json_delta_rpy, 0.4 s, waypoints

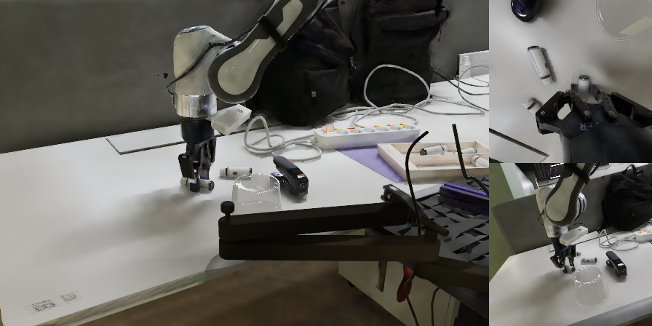R 523 460 14, 0 -1 -100, -61 79 0, 46. Camera -370 870 471, 79 -47 -38, -51 -86 0

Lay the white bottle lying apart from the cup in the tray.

{"arm": {"position": {"x": 0.5, "y": -0.1, "z": -3.9}}}
